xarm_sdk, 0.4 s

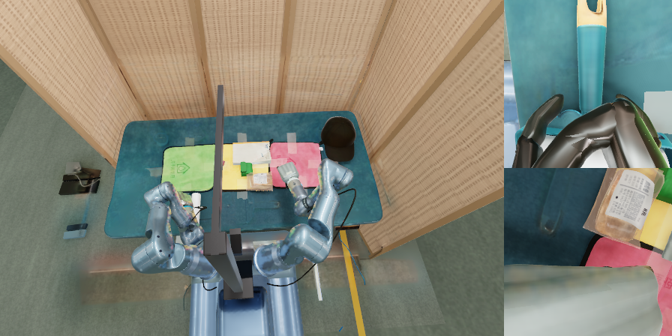R 407 -230 94, -1 14 -99, 95 32 4, 80, tips -16 85 128, -25 150 137, -35 86 99, -47 84 79, -64 80 72. L 301 291 35, -17 18 -97, 98 0 -18, 53, tips 30 91 116, 50 136 131, 46 83 83, 57 81 65, 70 83 52. Camera -168 -48 1265, 48 -2 -87, -5 -100 0
right.set_servo_cartesian([406.5, -229.5, 94.3, 177.9, -7.6, 108.7])
right.set_gripper_position(705)
right.move_thumb(-16.4, 84.7, 128.2)
right.move_index(-25.3, 150.0, 137.5)
right.move_middle(-34.8, 86.0, 98.7)
right.move_ring(-46.6, 84.2, 79.4)
right.move_little(-63.8, 79.8, 72.5)
left.set_servo_cartesian([300.7, 291.2, 34.8, -169.7, -10.3, 88.2])
left.set_gripper_position(471)
left.move_thumb(30.2, 90.7, 116.4)
left.move_index(50.5, 136.2, 130.7)
left.move_middle(46.4, 83.0, 82.9)
left.move_ring(56.6, 81.1, 65.3)
left.move_little(70.1, 83.2, 52.2)

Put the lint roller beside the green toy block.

right.set_servo_cartesian([355.8, -321.8, 93.6, 177.9, -3.7, 116.8])
right.set_gripper_position(771)
right.move_thumb(-16.4, 85.0, 127.9)
right.move_index(-25.4, 149.4, 137.6)
left.set_servo_cartesian([299.5, 290.6, 27.4, -169.5, -10.3, 88.1])
left.set_gripper_position(531)
left.move_thumb(30.1, 90.9, 116.0)
left.move_index(50.5, 135.7, 130.7)
